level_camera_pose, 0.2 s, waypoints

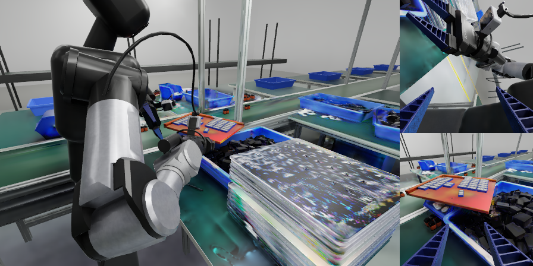R 7 352 745, 21 17 96, 98 -1 -22, 61. L -155 300 719, 53 27 -80, -15 -90 -40, 103. Camera 556, 0 40 92, 100 0 0
R502588436521517596598499478061 L461575430553527420485410460103

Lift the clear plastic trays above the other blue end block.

R501588427521515597598500479062
